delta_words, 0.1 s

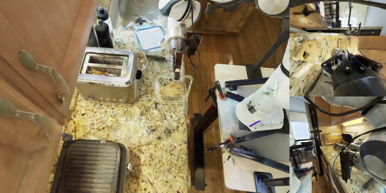R 141 665 441, -5 18 -98, -3 -98 -18, 10. Camera 828, 0 89 46, 100 0 0

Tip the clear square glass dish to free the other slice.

R left 3 up 2 away 2 tipnear 1 cw 1 tipleft 1 close 10
